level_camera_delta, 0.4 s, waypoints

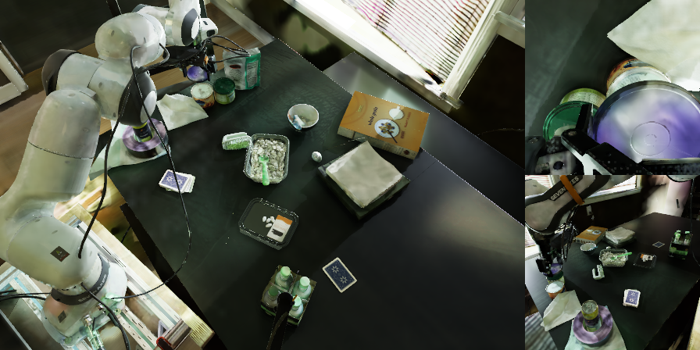R -235 924 992, -1 100 1, -98 -1 21, 85. Camera 1086, 0 85 53, 100 0 0

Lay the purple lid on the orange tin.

R493500515499500499490
